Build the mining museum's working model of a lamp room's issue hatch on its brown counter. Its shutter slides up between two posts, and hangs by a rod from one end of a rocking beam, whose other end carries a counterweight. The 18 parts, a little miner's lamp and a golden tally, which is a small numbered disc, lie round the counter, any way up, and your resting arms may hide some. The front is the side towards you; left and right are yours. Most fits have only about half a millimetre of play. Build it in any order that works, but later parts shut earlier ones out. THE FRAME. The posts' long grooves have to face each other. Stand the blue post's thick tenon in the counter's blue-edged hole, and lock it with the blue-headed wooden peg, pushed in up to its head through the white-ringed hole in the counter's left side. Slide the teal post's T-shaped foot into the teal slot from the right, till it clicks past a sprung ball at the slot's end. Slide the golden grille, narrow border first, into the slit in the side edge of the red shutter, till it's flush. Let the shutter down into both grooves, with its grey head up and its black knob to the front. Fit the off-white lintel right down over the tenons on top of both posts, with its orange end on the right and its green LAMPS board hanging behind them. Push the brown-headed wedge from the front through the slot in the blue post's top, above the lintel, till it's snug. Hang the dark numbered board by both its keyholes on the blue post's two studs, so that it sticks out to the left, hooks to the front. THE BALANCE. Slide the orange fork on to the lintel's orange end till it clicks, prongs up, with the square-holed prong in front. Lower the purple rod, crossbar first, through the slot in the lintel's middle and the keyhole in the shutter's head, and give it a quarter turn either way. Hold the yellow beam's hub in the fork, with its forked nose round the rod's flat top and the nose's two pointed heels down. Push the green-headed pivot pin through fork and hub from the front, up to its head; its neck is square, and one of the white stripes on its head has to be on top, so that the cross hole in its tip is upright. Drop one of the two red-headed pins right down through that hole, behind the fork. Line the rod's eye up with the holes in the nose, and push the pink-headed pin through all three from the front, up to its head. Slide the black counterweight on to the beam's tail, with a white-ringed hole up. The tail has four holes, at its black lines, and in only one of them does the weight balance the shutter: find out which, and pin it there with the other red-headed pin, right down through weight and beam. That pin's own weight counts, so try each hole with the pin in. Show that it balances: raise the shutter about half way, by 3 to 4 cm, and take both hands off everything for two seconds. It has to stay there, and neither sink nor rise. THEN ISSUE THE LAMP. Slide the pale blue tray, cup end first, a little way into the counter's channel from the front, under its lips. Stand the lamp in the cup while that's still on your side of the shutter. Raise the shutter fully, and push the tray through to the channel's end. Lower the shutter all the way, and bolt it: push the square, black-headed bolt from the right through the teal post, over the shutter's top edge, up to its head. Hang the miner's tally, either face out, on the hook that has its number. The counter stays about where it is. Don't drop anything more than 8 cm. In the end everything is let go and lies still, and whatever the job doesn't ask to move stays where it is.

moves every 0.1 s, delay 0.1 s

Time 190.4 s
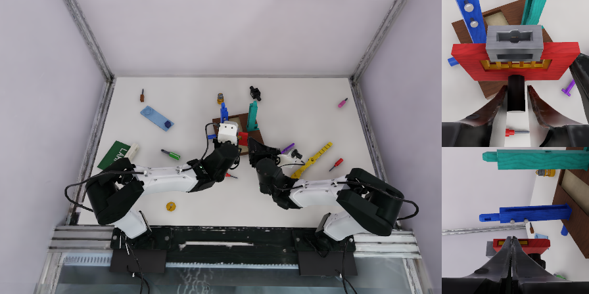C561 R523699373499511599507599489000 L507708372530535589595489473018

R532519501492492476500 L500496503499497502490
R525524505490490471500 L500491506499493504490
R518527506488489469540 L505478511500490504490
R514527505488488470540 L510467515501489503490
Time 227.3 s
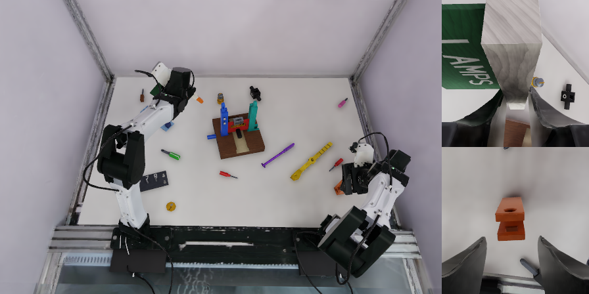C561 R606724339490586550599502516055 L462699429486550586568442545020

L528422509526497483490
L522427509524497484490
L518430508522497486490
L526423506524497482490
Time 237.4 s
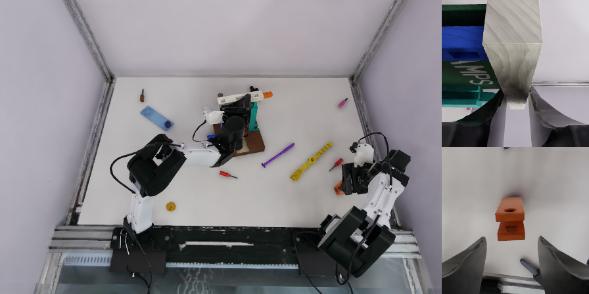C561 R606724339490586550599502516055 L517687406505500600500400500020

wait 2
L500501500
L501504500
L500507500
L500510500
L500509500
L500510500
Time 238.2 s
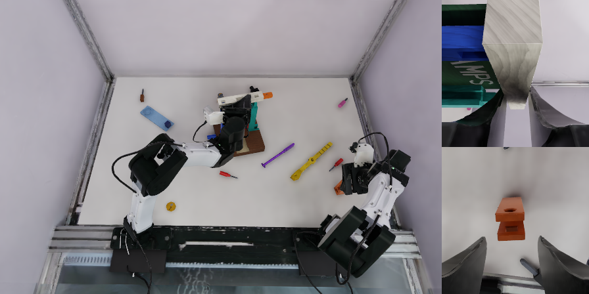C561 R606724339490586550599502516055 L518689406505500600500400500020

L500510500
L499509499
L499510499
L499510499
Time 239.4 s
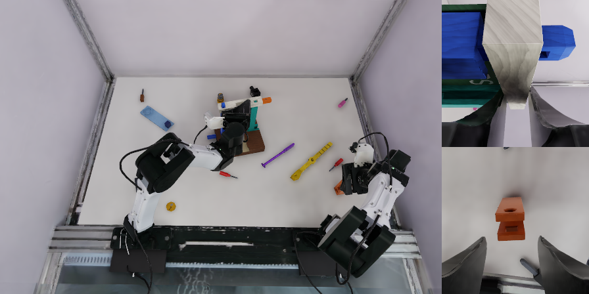C561 R606724339490586550599502516055 L518696406506500600500400500020

L499510499499500502490
L499507499
L499507499
L499507499
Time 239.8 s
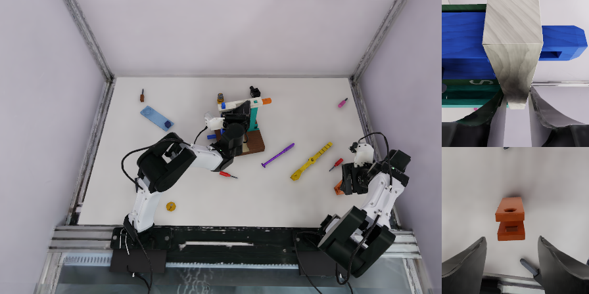C561 R606724339490586550599502516055 L518696406506499600499400499020

L499507499
L499507499
L499507499
L499507500
L499507500
L499507500
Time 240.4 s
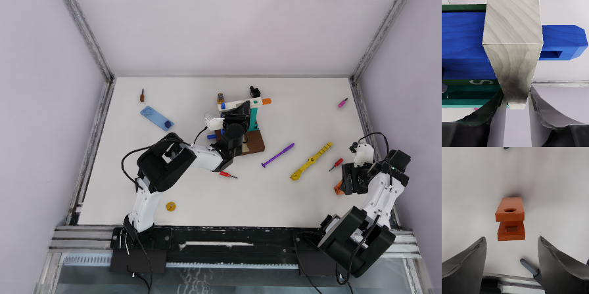C561 R606724339490586550599502516055 L518697406506499600500400499020

L500506500
L500506500
L500506500
L500506500
L499506500
L500506500
L500506500
L500506500
L500505500
L500505500
L500505500
L500505500
L500505500
L500505500
L500501500500500500523
L500497500501500499523
L500497500501500499521
L501488501503500497500
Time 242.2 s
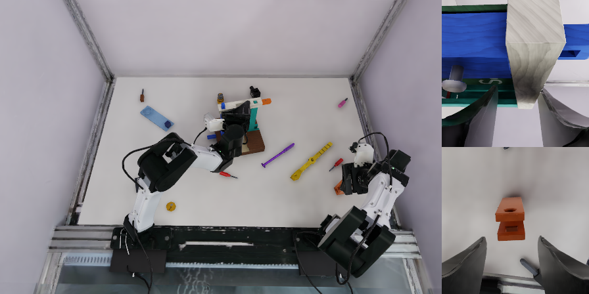C561 R606724339490586550599502516055 L517699406506501600502400501042

L501487501503500497500
L501487501503500497500
L501487501503500497500
L501487501503500497500
L501487501503500497500
L501488501503500497500
L501488501503500497500
L501488501503500497500
L501488501503500497500
L501488501503500497500
L501488501503500497500
L501489500502500498500
L500491500
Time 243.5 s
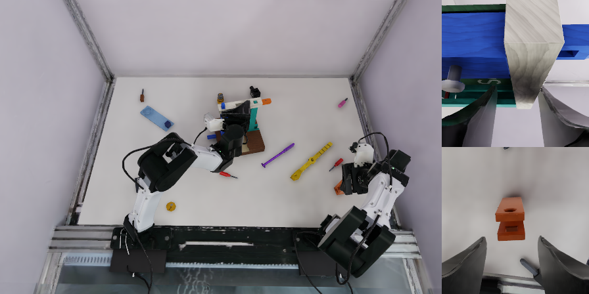C561 R606724339490586550599502516055 L518698406506500600501400500043

L500494500
L500495500
L500495500
L499496500
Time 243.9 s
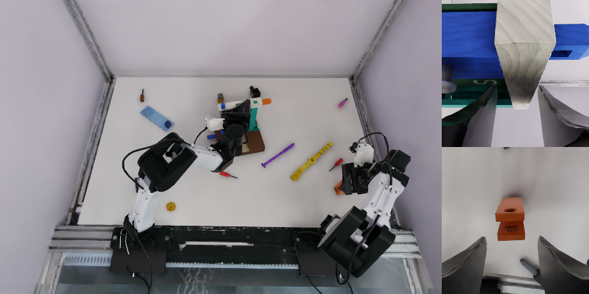C561 R606724339490586550599502516055 L518697406506499600500400499043

L499496500
L499497499
L499497499
L499497499
L499497499
L499497499
L499499491500499501500
L499501482
L499509469498500508500
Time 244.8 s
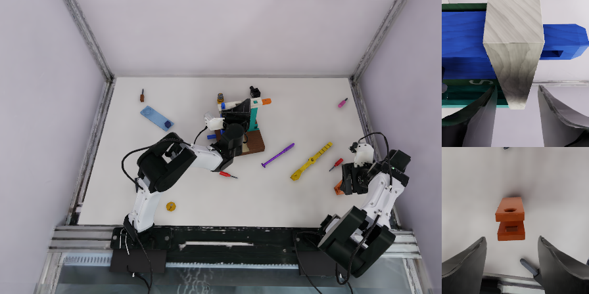C561 R606724339490586550599502516055 L517696406506498600500400498043

L498519458495502514500
L502519463495502514500
L498520474494502518500
L491525487493501522500
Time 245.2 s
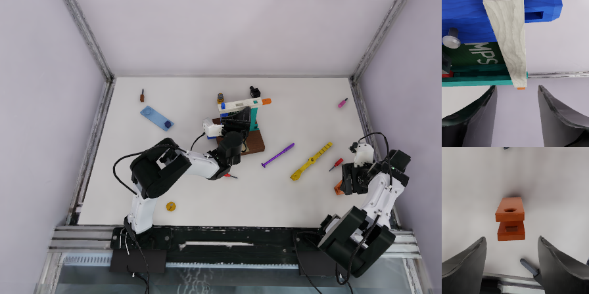C561 R606724339490586550599502516055 L517696397509501600507400500043

L486534491491501528540
L485537491490502531540
L484538490490503532532
L484539488489504533506
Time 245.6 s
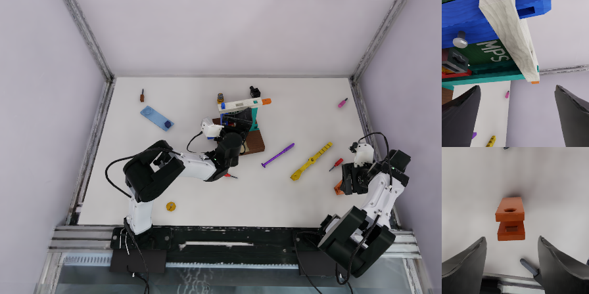C561 R606724339490586550599502516055 L515699394509507599527404504082

L482540487489505533500
L481540487488506533500
L479541486488506534500
L477542485488507534500
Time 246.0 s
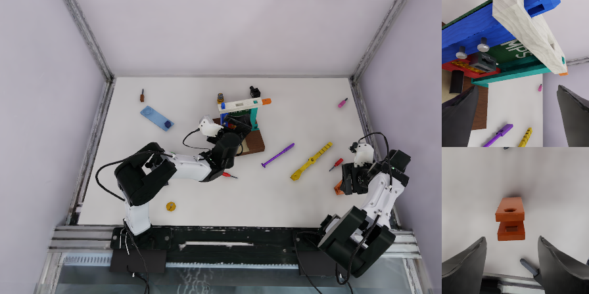C561 R606724339490586550599502516055 L511704391511516598551415508086

L476542483488507533500
L474542481487508533500
L473541481487508533500
L472540480487508532500
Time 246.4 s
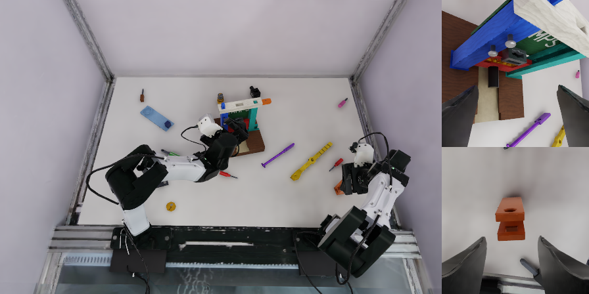C561 R606724339490586550599502516055 L505710387512528595575434510086

L470539479487509532500
L469540479487509532500
L467539479486510532500
L467538479486510532500
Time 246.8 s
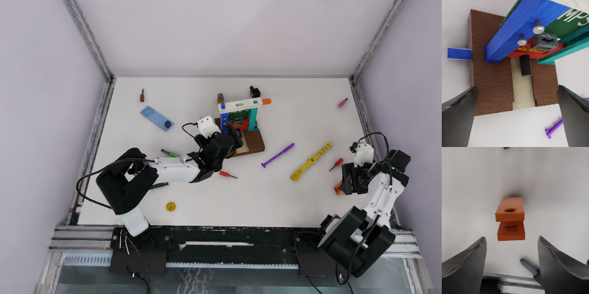C561 R606724339490586550599502516055 L499715384512538592588453508086

L466537478486510532500
L465537477486511531500
L464536477485511531500
L463535477485512530500
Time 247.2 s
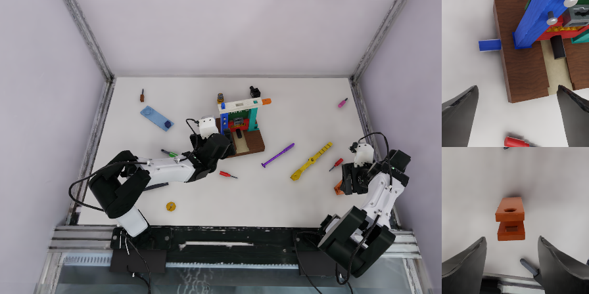C561 R606724339490586550599502516055 L492720380510549587597477501086

L462533478484512530500
L462532477484513529500
L462531476483514529500
L462530476483514528500
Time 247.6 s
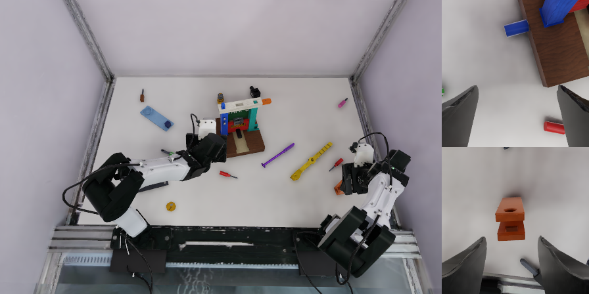C561 R606724339490586550599502516055 L483724377507559580600500491086

L462528475482515527500
L462527475481515527500
L461526474481516526500
L462525475480517525500
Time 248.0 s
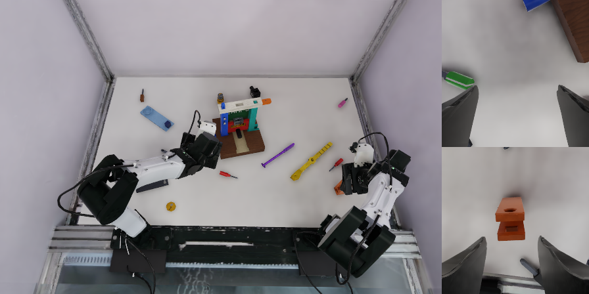C561 R606724339490586550599502516055 L474728373503570571595519477086

L463522475480517524500
L463520475479518523500
L465518475478519521500
L466515476478519520500
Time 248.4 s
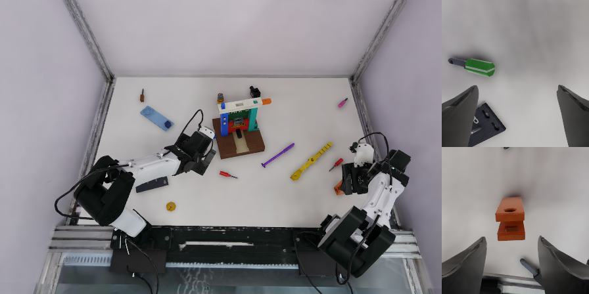C561 R606724339490586550599502516055 L465731369499580560585532459086

L468512478478520518500
L471509479478521516500
L473506480478521514500
L473504480478522512500
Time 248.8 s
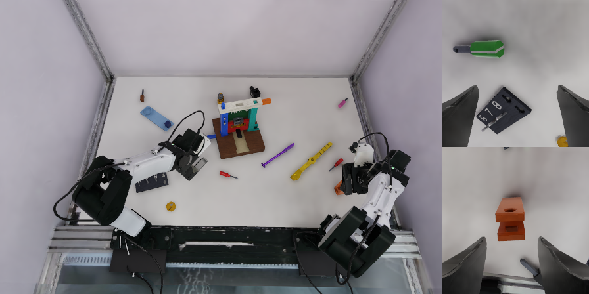C561 R606724339490586550599502516055 L456733364495589545571535439086

L474504479477522511500
L475503477476523509500
L476502476475523507500
L478502474475523505500
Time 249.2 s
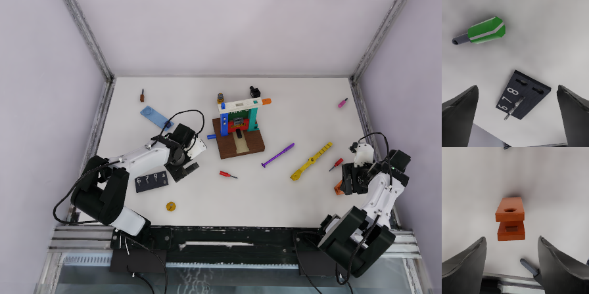C561 R606724339490586550599502516055 L448732361494596529553527420086

L484504477480518504500
L487504476481516502500
L490504477482515501500
L490502479483513500500
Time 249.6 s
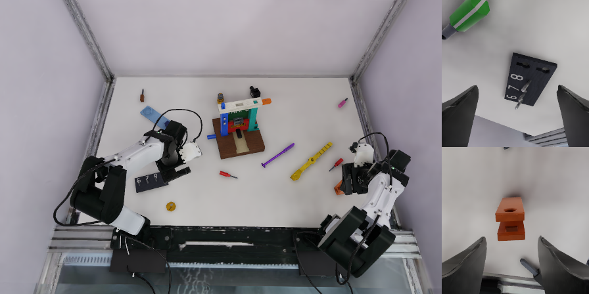C561 R606724339490586550599502516055 L444732358496598517541517410086

L491501481485511500500
L491501483486509500500
L492501484487507500500
L491500486488505499500
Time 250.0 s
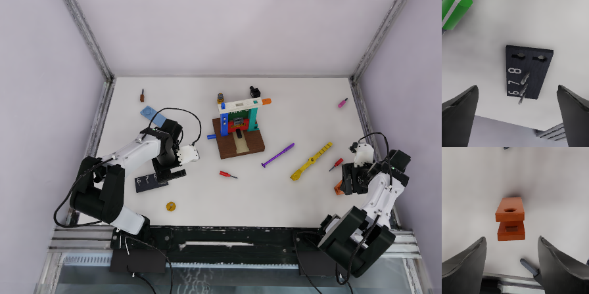C561 R606724339490586550599502516055 L442731357498599510531510406086

L491501487488504499500
L494502487489503500500
L497504487491503500500
L499505487491502501500
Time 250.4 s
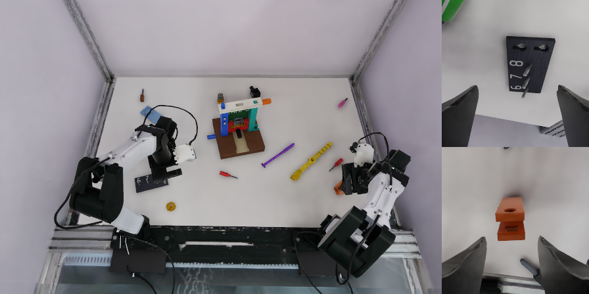C561 R606724339490586550599502516055 L439729357500600507529506404086

L499506487492501501500
L499506487492500501500
L500506487492500501500
L499506489492500501500
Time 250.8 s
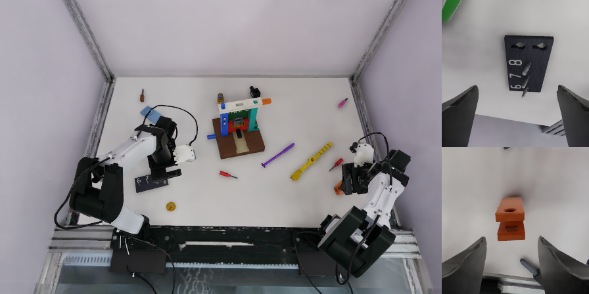C561 R606724339490586550599502516055 L439729356500600505527505404086

L499505491494500501500
L499504495496499500500
hold
hold
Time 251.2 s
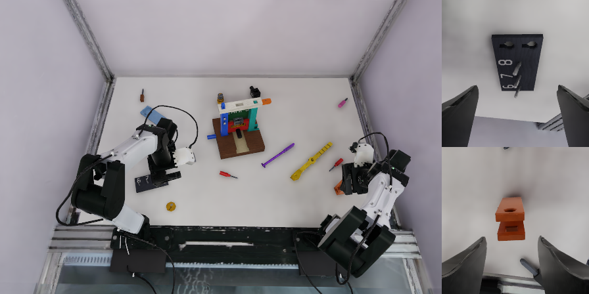C561 R606724339490586550599502516055 L439731353499600499527499404086

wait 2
L503509506503500500500
L504517510504500499500
L504518510505500499500
L502522505503500499500
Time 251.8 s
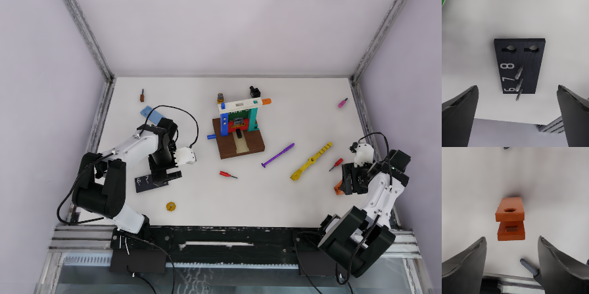C561 R606724339490586550599502516055 L439732355500600500527500404086

L500522499
L500521497500500500500
L499520496
L499515497
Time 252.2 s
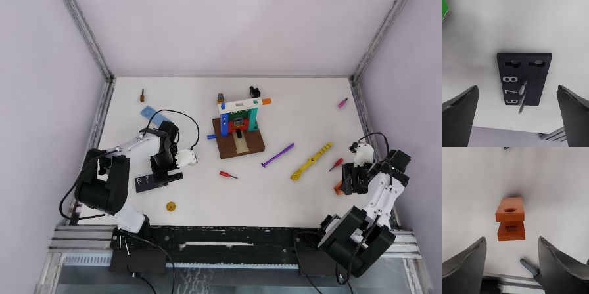C561 R606724339490586550599502516055 L440738355500600501527501404086

L499514496500500500500
L499513495499500501500
L498514493
L498515491498500501500
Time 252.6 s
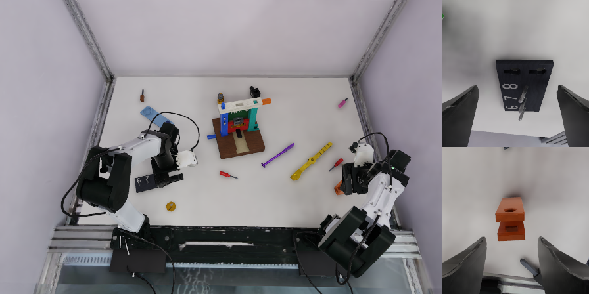C561 R606724339490586550599502516055 L440740355500600501527501404086

L498513492
L499510494
L499507495
L499506495
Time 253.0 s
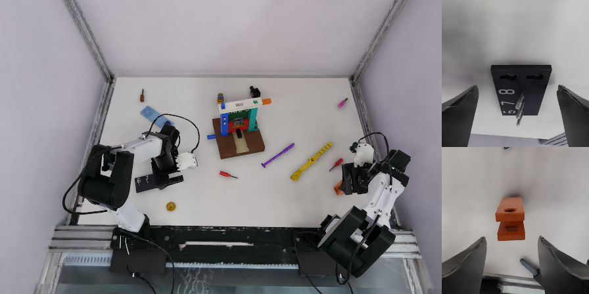C561 R606724339490586550599502516055 L439742355500600500527500404086

L499506494
L499506494
L499505495
L500502498
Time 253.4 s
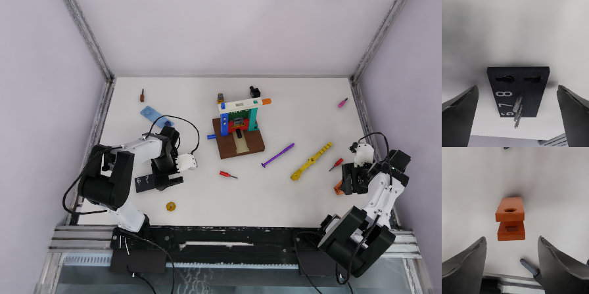C561 R606724339490586550599502516055 L439743353500600499527499404086

hold
hold
hold
hold
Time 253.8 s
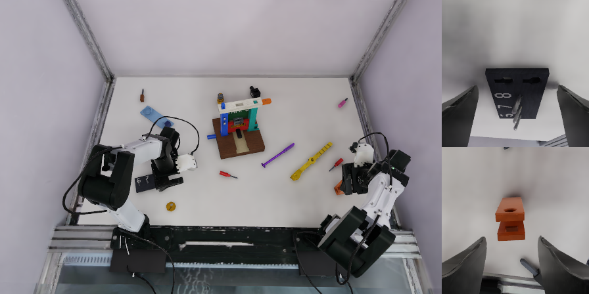C561 R606724339490586550599502516055 L439744353500600499527499404086

L500499500500500500460
L500500500500500500460
L500500500500500500460
L499500500500500500460
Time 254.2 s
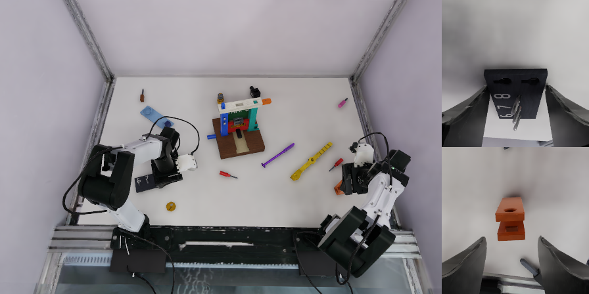C561 R606724339490586550599502516055 L439744353500600499527499404060

L499500500500500500460
L499500500500500500460
L498490500500500501490
L495481499499501503490
L499470515507504504490
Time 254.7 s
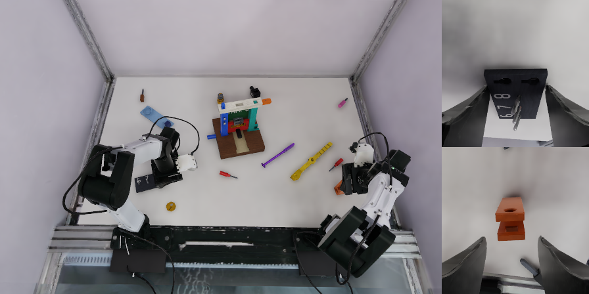C561 R606724339490586550599502516055 L439743353500600499527499404060

L505459534516507505490
L512461549523511506490
L515467553526514508490
L517474551526515509490
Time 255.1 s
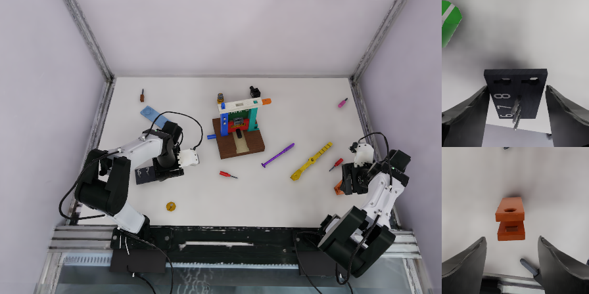C561 R606724339490586550599502516055 L442736359497600509521510403060

L518474553527515509490
L514476545523510507490
L516472545524509506490
L519469547525509506490
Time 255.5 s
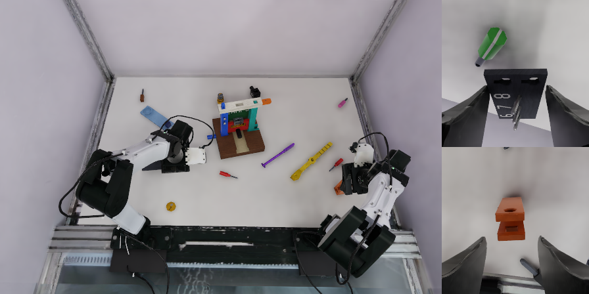C561 R606724339490586550599502516055 L447733368493596527507527404060

L518471542523508505490
L524465544526509505490
L527460546528508505490
L534453547532509505490
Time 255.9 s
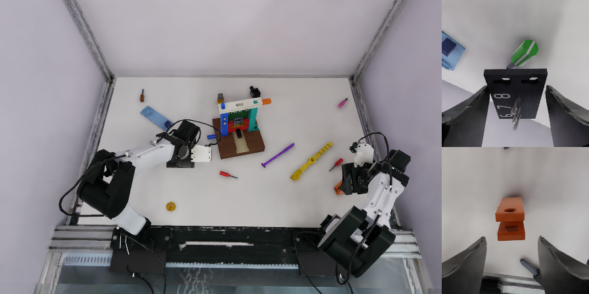C561 R606724339490586550599502516055 L453728376492589545495545411060

L539447548534508504490
L541441545536507503490
L542437542536505502490
L543436536536504501490
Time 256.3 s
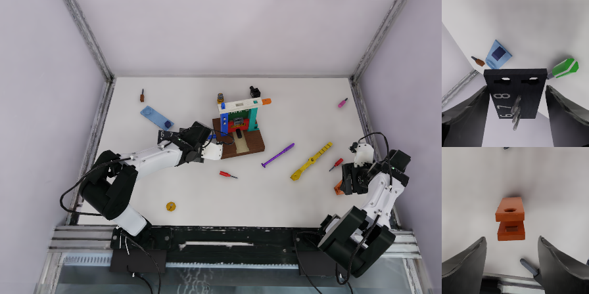C561 R606724339490586550599502516055 L464720383496577564485563424060

L543435531536502499490
L544435524535500498490
L544434519535499496490
L544435513535497494490
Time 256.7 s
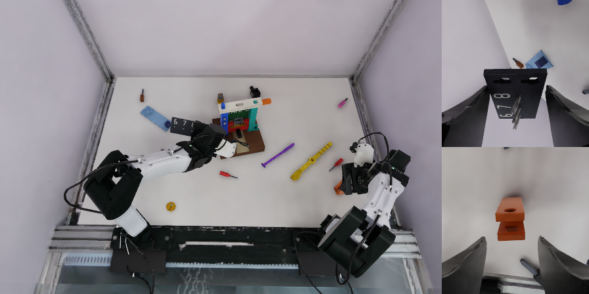C561 R606724339490586550599502516055 L478709388501557582479580444060

L542436509535495492490
L540443504533492491490
L538449501532490489490
L531468500531485487490
